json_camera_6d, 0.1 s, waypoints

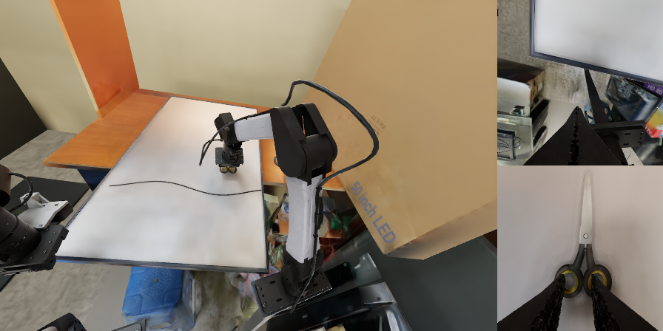R -88 -3 754, -21 38 90, 97 -1 23, 32. L -399 196 372, -15 69 70, 97 -3 25, 0. Camera 566, 16 -73 -66
{"right": {"position": [-0.088, -0.003, 0.754], "rotation": [-0.096, -0.924, 0.370, 0.973, -0.008, 0.232], "gripper": 0.032}, "left": {"position": [-0.399, 0.196, 0.372], "rotation": [-0.194, -0.719, 0.667, 0.969, -0.033, 0.246], "gripper": 0.000}}

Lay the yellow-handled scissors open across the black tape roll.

{"right": {"position": [-0.086, 0.012, 0.761], "rotation": [-0.113, -0.910, 0.400, 0.973, -0.020, 0.231], "gripper": 0.032}, "left": {"position": [-0.399, 0.196, 0.372], "rotation": [-0.187, -0.724, 0.664, 0.970, -0.028, 0.243], "gripper": 0.000}}
